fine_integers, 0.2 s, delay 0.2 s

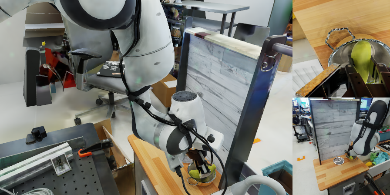R 644 35 20, 27 -5 -96, 21 98 1, 24. Camera 263 -387 639, 32 80 -50, 93 -37 0
64354,3488,1986,3011,28470,-350,2430

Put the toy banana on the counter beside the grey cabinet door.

63417,3661,7810,3035,28477,-395,20
